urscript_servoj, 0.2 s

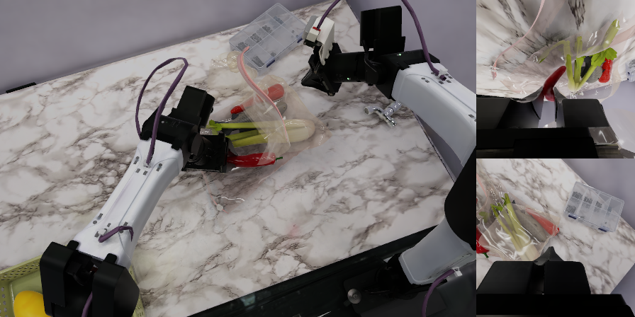R joints -9 107 79 -21 -40 -40, 472 -286 134, 59 56 -58, 70 -71 4, 0. L joints -38 134 115 -58 13 -102, 367 -59 71, 4 -30 -95, 88 -44 18, 22. Camera 143 -10 743, 31 -10 -95, -33 -94 -1
servoj([-0.1545, 1.8626, 1.3756, -0.3647, -0.6932, -0.6943]) # right
rq_move(255) # right
servoj([-0.6545, 2.3313, 2.0075, -1.0188, 0.2212, -1.7742]) # left
rq_move(193) # left

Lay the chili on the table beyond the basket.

servoj([-0.1474, 1.8673, 1.3718, -0.3950, -0.7093, -0.6792]) # right
servoj([-0.5761, 2.2881, 1.9432, -0.9801, 0.2199, -1.6204]) # left
rq_move(255) # left
